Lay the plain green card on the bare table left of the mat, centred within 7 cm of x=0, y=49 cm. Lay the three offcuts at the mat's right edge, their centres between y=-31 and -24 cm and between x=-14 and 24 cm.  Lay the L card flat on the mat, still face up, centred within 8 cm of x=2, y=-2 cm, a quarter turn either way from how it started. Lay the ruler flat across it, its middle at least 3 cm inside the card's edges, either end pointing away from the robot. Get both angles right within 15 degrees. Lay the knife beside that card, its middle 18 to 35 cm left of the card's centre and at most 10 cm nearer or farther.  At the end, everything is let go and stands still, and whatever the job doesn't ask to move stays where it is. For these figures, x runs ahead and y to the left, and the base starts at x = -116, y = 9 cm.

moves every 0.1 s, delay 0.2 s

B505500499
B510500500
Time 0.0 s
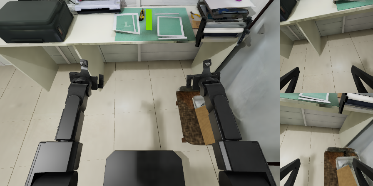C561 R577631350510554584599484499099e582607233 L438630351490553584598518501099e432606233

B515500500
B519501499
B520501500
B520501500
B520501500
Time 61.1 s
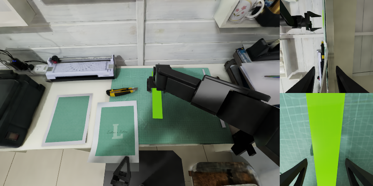C561 R524651333500600501600500496071e577579288 L486653254525504597498600497040e418601209

hold
R499504500499499500500 L502499507
R499509500 L504499513
R501511500 L503498511
R503512499 L502498504
R501510497
R498508497 L500500498
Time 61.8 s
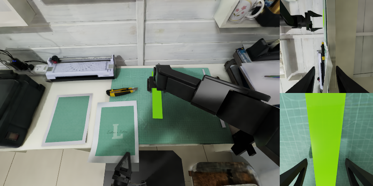C561 R524653334500600501600500497071e577579288 L487653258524503597498600497040e418602211

R497506497 L500500498
R496505496 L500500498
R497505496
R497505496
R497505496
R497505496
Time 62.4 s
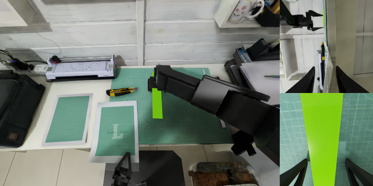C561 R525654335500600502600500497071e577579288 L487653258524503597498600497040e418602211

R499504496
R500503497
R500503497
R500502497499500500472 L500500499500500500460
R500502497499500500472 L500500499500500500460
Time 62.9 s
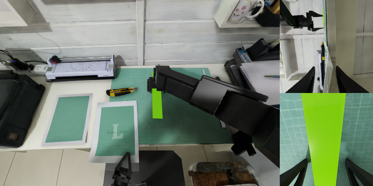C561 R524654335500600501600500496071e576580288 L487653258524503597498600497040e418602211

R501500498500499500484 L499500499500500500476
R502500498500500500495
R502500498500500500495
R502500498500500500495
R502500498500500500505
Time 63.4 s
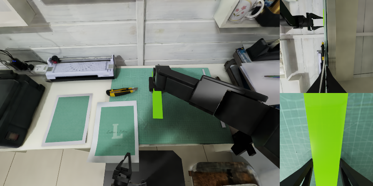C561 R524654335500600501600500496049e576580288 L487653258524503597498600497001e418602211

R501500498
R500500498
R501500498
R500500498
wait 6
R501489500
R501478500
R502459502502498500500 L500487501
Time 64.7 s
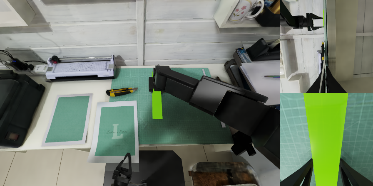C561 R523654334499600500600501496049e576580288 L487653258525503597498600497001e418602211

R504443506503497500500 L500474501
R516437503506496501500 L502458505502501497499
R527440494507496501500 L502452510503502497499
R537455479504496501500e553465498 L509462520502513497499
R538462476503496501500e551464495 L513475524501523497499
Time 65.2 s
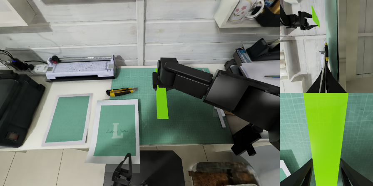C561 R529637328500600497600500497049e587573289 L489644257526504596496600497001e413599211

R527467486504496500500 L510487533503526500499
R515473494504497501500 L511491537502525500499
R503483500503498501500 L516492534502526500499
R499487506504498501500e503482509 L516492532502526500499
R500490509503500501500e501481511 L513494534502525500499
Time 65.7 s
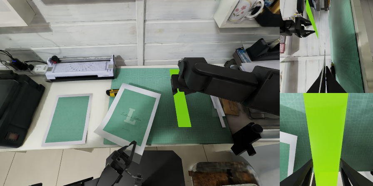C561 R544626316500600497600500499049e606563285 L496638269564504577497600497001e403593227

R502488510503499499500 L512497534502525501499
R501490510503500500500 L510502534502525503499
R500491508 L510502535502525503499
R500493507 L511502536502525503499e514490544
R500495505e500488506 L515501537502525502499e522493544
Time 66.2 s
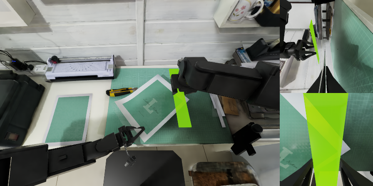C561 R544625316500600497600500501049e606560287 L505635280591503542497600498001e402588249

R500497503e500489506 L517499538501524501499
R502498501 L515501541502524502499
L511508536502520505499
R500502498 L509515531502517507499
L504520520502509510499
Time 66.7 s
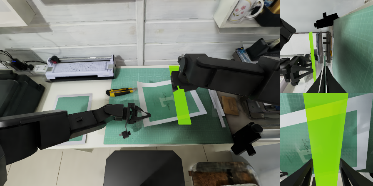C561 R544623318499600500600501501049e606557289 L513635295599504489496600501001e415584272

L501525516504500513499
L498513505502500508499
L497504505501500503499
L499496506502499505516
L499495506503499509516
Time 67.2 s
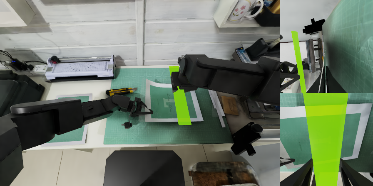C561 R544623318499600500600501501049e606557289 L515643300596517477483598504001e424582281

L500491502505502514519
Re499494503 L501494502506502519509
Re499494504 L503492499506503520513
R501497503 L504494497506503521509
R501498502 L503494496506503520513
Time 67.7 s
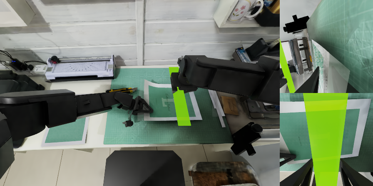C561 R543624317499600499600501500049e606556289 L514647303587546481455589509025e420575285

L502494497506503519508
L490492500504503512500
L479490502503503505500
R500510500 L471481494502498504500
R500522499 L463471486501493504500
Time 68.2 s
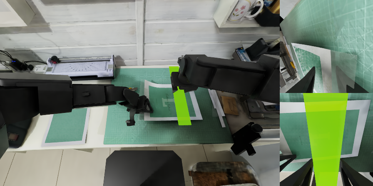C561 R544623318499600500600501501049e606556289 L511647303567572485430569517039e418565292

R500543497 L471453472500492501500e451478478
R502561495497502499500 L479445464500492499500e453479474
R502559496497503498500 L491450469500494496500
R500549497498503499500 L494465474500498497500
R500534501 L498481488
